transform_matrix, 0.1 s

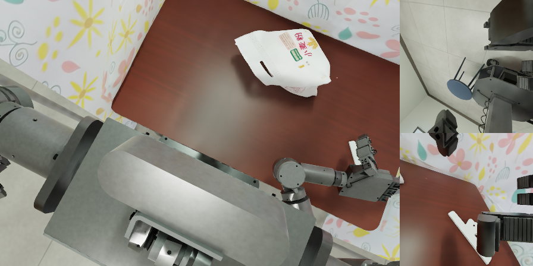R 355 -431 149, 91 0 -41, 14 95 29, 123, tips -60 -29 152, -103 -170 146, -79 -190 142, -6 -90 64. L -211 554 27, -49 -80 -35, 44 12 -89, 128, tips -62 47 147, -93 190 127, -74 219 119, -11 105 32. Camera 64 3 932, 15 7 -99, 44 -90 0
right matrix: -0.389 0.135 0.911 0.355 0.320 0.947 -0.004 -0.431 -0.864 0.290 -0.412 0.149; gripper: 0.123; thumb: -0.060 -0.029 0.152; index: -0.103 -0.170 0.146; middle: -0.079 -0.190 0.142; ring: -0.006 -0.090 0.064
left matrix: -0.754 0.441 -0.487 -0.211 0.587 0.118 -0.801 0.554 -0.296 -0.890 -0.348 0.027; gripper: 0.128; thumb: -0.062 0.047 0.147; index: -0.093 0.190 0.127; middle: -0.074 0.219 0.119; ring: -0.011 0.105 0.032

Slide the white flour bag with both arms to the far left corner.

right matrix: -0.390 0.134 0.911 0.354 0.319 0.948 -0.003 -0.429 -0.864 0.290 -0.413 0.148; thumb: -0.060 -0.028 0.152; middle: -0.079 -0.191 0.142
left matrix: -0.756 0.450 -0.475 -0.205 0.574 0.107 -0.812 0.545 -0.315 -0.886 -0.339 0.026; index: -0.094 0.190 0.127
